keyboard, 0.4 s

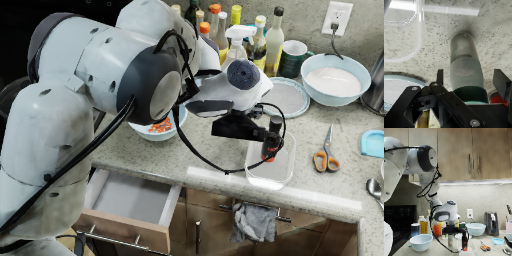R 129 823 806, 6 88 48, -99 -1 15, 66. Camera 899, 0 74 68, 100 0 0

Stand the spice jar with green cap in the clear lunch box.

> x62
